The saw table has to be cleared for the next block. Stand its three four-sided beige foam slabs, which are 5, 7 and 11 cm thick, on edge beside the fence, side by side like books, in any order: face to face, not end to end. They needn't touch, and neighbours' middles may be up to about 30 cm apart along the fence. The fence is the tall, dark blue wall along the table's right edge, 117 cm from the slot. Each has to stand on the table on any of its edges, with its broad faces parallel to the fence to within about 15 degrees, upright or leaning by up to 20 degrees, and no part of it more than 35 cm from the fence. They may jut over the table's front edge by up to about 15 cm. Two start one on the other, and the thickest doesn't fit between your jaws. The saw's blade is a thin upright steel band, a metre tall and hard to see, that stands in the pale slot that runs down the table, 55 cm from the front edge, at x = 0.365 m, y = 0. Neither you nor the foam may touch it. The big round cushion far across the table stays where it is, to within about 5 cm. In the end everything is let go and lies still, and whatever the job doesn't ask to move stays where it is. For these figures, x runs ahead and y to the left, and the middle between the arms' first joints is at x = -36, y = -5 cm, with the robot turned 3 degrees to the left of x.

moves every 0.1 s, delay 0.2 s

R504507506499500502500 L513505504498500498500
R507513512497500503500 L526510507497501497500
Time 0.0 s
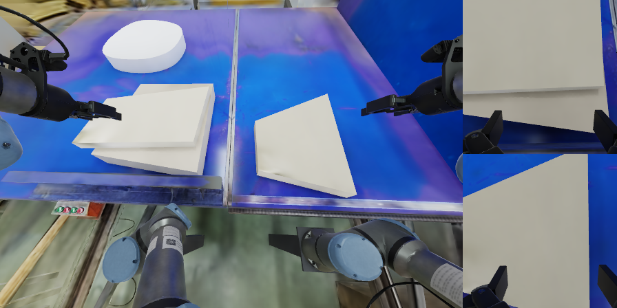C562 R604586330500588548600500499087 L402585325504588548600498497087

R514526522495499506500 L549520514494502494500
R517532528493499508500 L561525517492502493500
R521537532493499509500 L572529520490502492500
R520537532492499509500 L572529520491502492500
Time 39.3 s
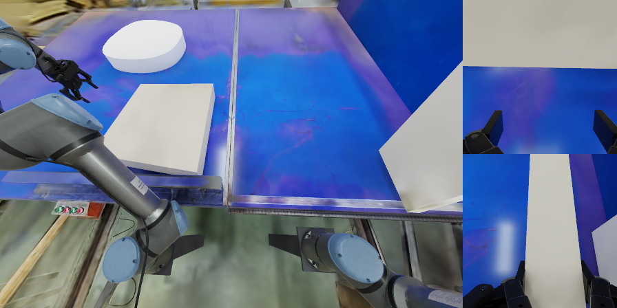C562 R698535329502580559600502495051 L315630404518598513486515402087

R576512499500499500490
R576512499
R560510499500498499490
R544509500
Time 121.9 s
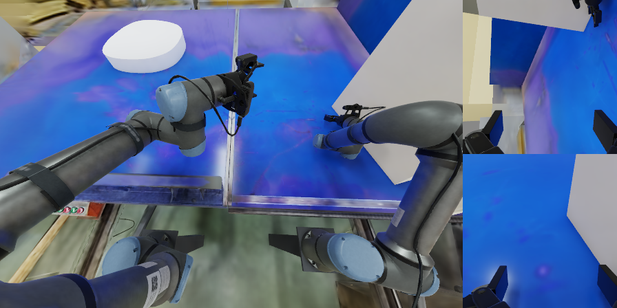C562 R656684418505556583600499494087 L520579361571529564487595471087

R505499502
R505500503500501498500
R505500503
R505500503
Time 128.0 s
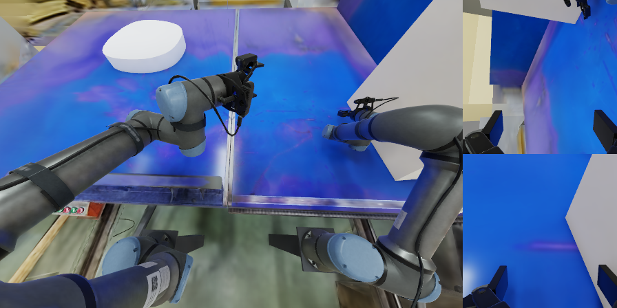C562 R681680425521556580597480489087 L520579361571529564487595471087

R506499502499501499500
R505499502
R505499501500501499500
R505499501
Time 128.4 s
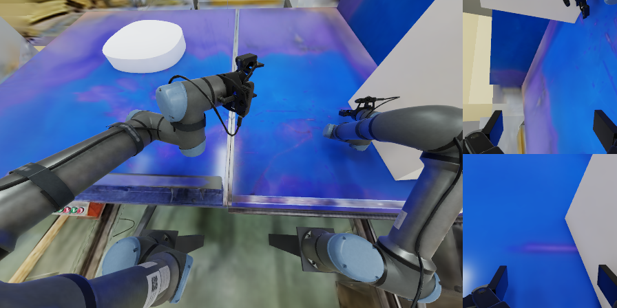C562 R683680425522557579597479488087 L520579361571529564487595471087

R506499501500501499500
R507499501
R506499501499501499500
R505499501
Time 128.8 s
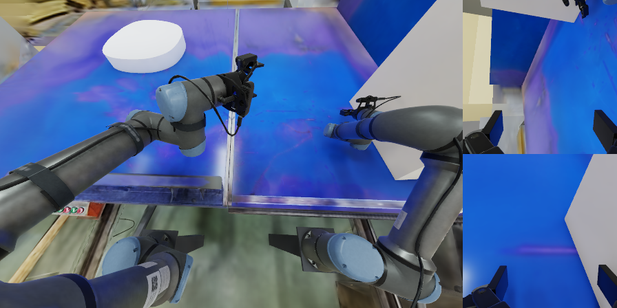C562 R684679426524556579597478487087 L520579361571529564487595471087

R505499501500501499500
R506499501
R506499501500501498500
R506499501
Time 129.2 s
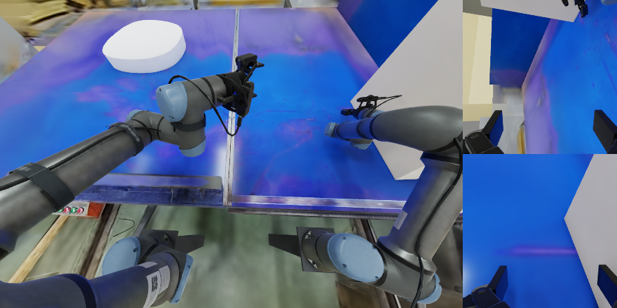C562 R686679426525557579596477486087 L520579361571529564487595471087

R505499501
R505498501500501500500
R505499501
R506499501500502499500
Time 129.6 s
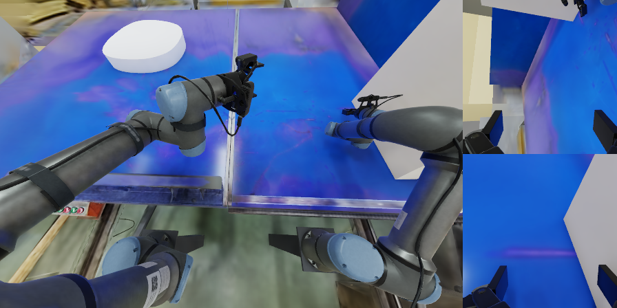C562 R688679427526556578596475485087 L520579361571529564487595471087

R506499501
R506499501
R504499501
R504499501499501499500
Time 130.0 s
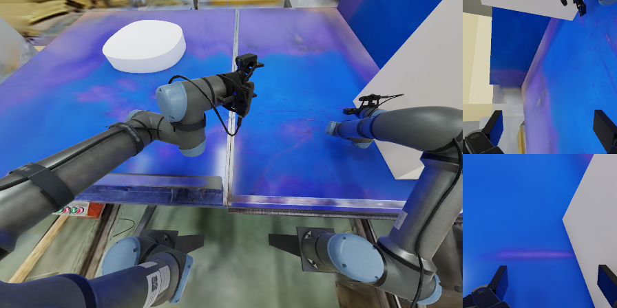C562 R690678427528556578595475484087 L520579361571529564487595471087

R501500500
hold
hold
hold
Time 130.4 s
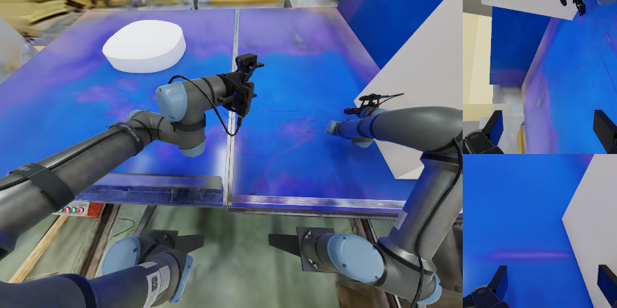C562 R691678427529557577595474483087 L520579361571529564487595471087

R495498500
R491497499
R482493498
R476490497500499501500
R465481491499498502500
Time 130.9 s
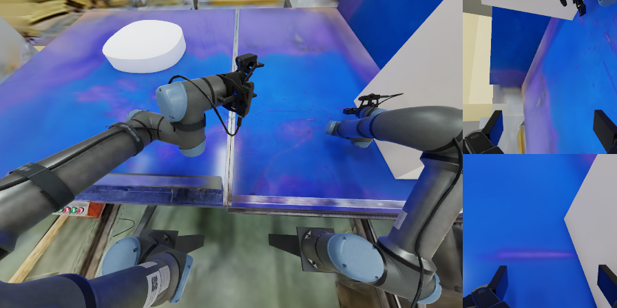C562 R689678427529557577595474483087 L520579361571529564487595471087

R459474486499497503500
R450465479497496504500
R447461476497496505500
R444458474496496506500
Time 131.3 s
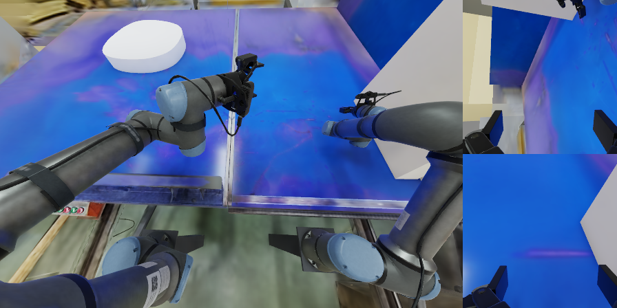C562 R677671423526558577596476486087 L520579361571529564487595471087

R444458474497496506500
R444458474496495505500
R444458474496495505500
R444458474496495505500
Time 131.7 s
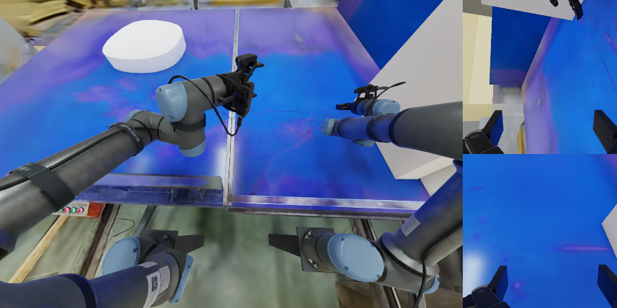C562 R658657413518564575598482492087 L520579361571529564487595471087

R445459474497496506500
R444459473497495506500
R445459473496495506500
R456467479497496504500
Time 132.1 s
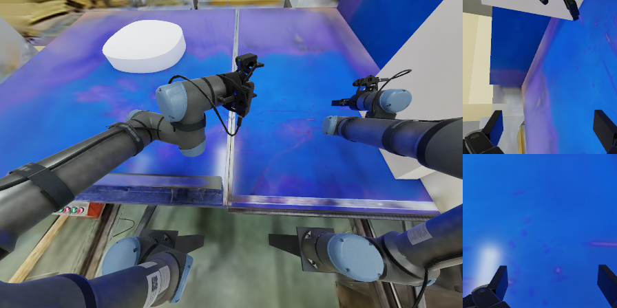C562 R638642403509568573599488498087 L520579361571529564487595471087

R468476485498498503500
R485490494
R493496497
hold
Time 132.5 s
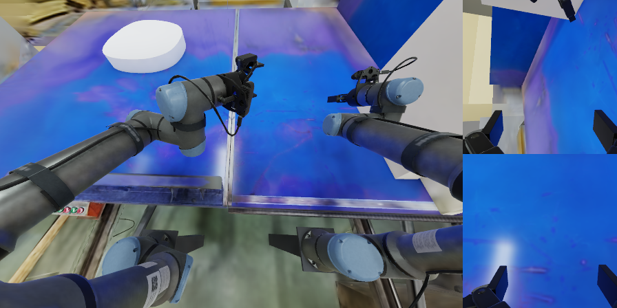C562 R624631396503571571600494503087 L520579361571529564487595471087

hold
hold
hold
hold
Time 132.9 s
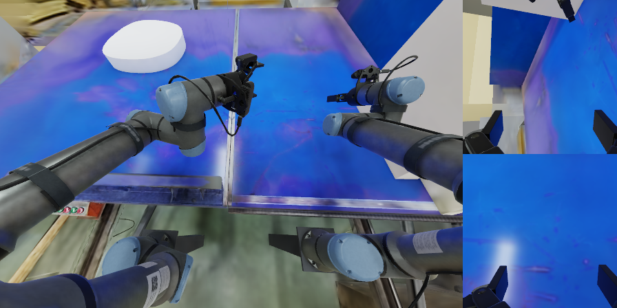C562 R623630396502571571600494503087 L520579361571529564487595471087

hold
hold
hold
hold
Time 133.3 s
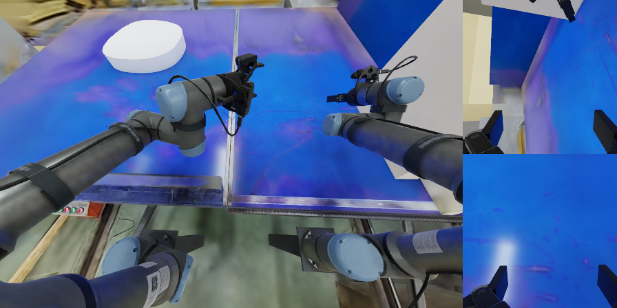C562 R623631396502571570600494503087 L520579361571529564487595471087

hold
hold
hold
hold
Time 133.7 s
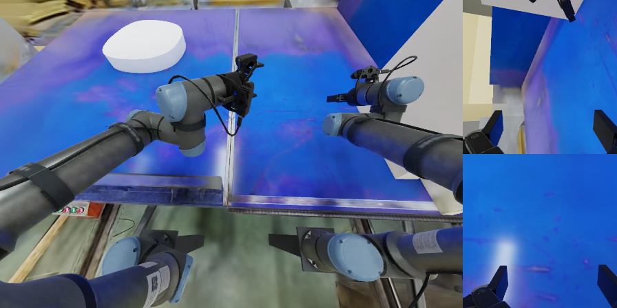C562 R623631396502571570600494503087 L520579361571529564487595471087

done
